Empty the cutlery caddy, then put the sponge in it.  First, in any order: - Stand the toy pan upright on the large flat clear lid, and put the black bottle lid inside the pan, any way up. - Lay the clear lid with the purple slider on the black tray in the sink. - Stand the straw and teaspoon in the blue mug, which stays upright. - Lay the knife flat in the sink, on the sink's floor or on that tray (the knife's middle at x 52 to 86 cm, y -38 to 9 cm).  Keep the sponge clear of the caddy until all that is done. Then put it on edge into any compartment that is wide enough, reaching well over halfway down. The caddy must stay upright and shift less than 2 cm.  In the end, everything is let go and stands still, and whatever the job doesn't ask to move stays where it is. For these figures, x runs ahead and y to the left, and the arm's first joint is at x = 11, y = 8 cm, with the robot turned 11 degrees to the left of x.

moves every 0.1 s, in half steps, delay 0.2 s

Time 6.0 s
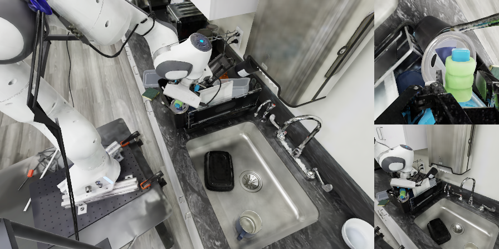C553 R494663408479595524408472529048e421537340

R499500498501502502460
R499500498498500501460
R500500496498500501464
R500500496498500501466
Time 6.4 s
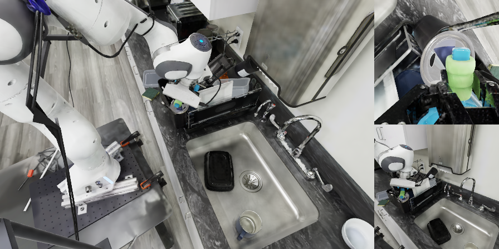C553 R494663408479595524409472529034e421537340

R500500496498500501466
R500500496498500501466
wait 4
R500456496
R501412497
R496372506
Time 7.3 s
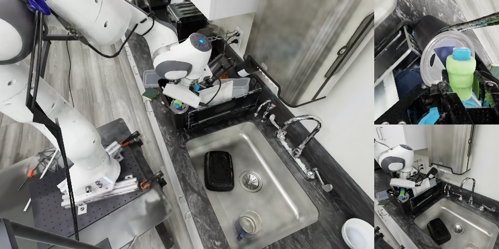C553 R494662408479595524409472529034e420537338

R488348518
R469380539497508499490
R450422558495516498490
R441460566493518499490
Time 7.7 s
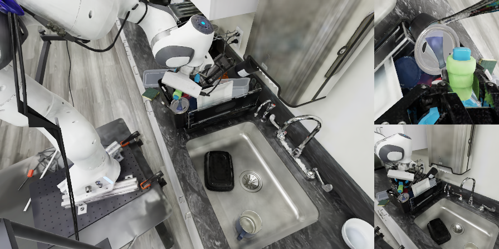C553 R493645409479595524409472530034e414537333

R434488571491520499490
R433500573491520499490
R433504578493520499490
R435504583494520496490
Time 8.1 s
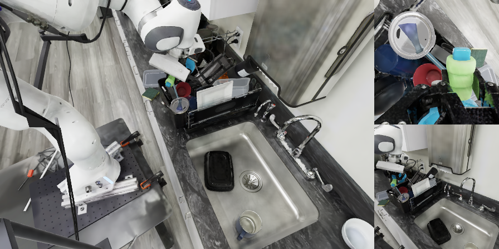C553 R484640418481596522412473539034e409537331

R437504587496522495490
R438504591498522494490
R441506592498522496490
R442508596498522496490
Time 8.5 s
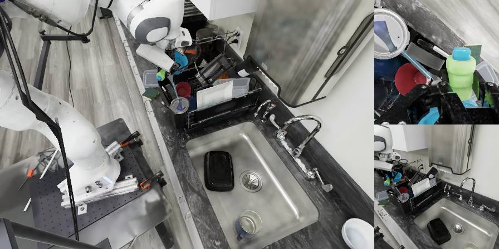C553 R474640429484597519416477549034e408537333

R446510598497522499490
R448512604497522499490
R452512609497520499490
R456512614496520500490
